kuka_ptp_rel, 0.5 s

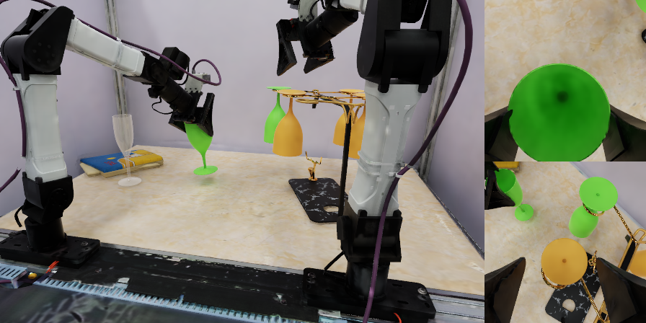R joints 13 87 100 -44 -29 -19, 387 -145 357, 62 64 -45, 73 -68 3, 86. L joints -22 94 71 -15 2 -4, 424 125 173, 72 -34 -61, -37 -93 8, 81. Camera -473 -203 403, 92 20 -33, 22 -98 0

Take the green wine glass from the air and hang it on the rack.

R: PTP_REL {A1 3.62, A2 6.66, A3 16.97, A4 -4.67, A5 -0.30, A6 18.83}
R: GRIP(86.8)
L: PTP_REL {A1 3.36, A2 -5.25, A3 -3.24, A4 3.32, A5 6.75, A6 -12.16}
L: GRIP(69.4)
